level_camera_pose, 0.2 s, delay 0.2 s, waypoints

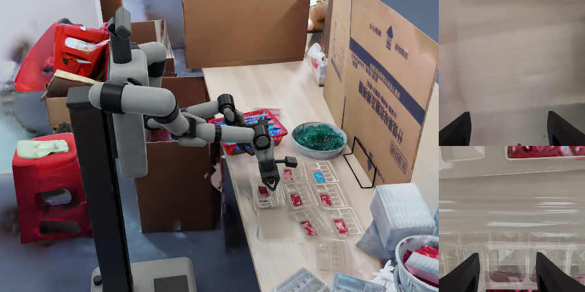R 203 1226 1524, 23 97 3, 8 1 -100, 38. L 133 1175 1692, 43 90 -1, -2 0 -100, 51. Base. Camera 1283, 0 56 83, 100 0 0
R551806631523597503508501400038 L533794673543590499498500400051 B500500500

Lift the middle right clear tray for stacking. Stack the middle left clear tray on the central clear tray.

R551805631524597503508501400040 L533794673544590501499501400052
